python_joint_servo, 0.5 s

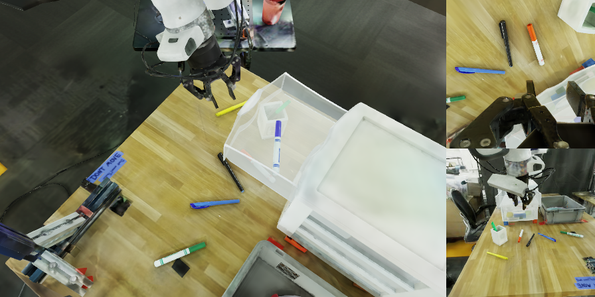R joints 16 5 -18 -129 38 143 -51, 587 37 259, 23 34 -91, -37 90 25, 36. Camera 1053 33 906, -46 1 -89, 0 100 1
arm.servo_j([0.281, 0.092, -0.309, -2.254, 0.665, 2.499, -0.899])
arm.gripper.move(0.036)

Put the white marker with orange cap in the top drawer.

arm.servo_j([0.224, 0.203, -0.236, -2.322, 1.096, 2.616, -1.431])
arm.gripper.move(0.035)
